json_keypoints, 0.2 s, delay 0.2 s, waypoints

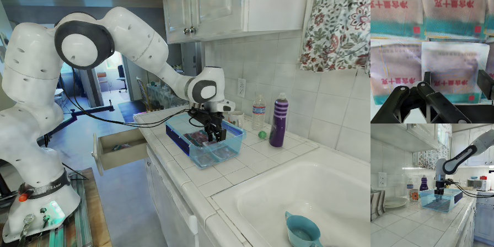R 646 -123 19, 1 0 -100, 11 99 0, 65. Camera 156 -695 438, 47 79 -38, 84 -53 -7
{"arm": {"points": [644.2, -123.4, 139.0, 641.3, -165.3, 18.8, 650.3, -80.8, 19.1]}}

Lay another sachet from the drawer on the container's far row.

{"arm": {"points": [642.8, -122.7, 141.7, 639.4, -168.3, 21.6, 649.0, -76.7, 21.8]}}
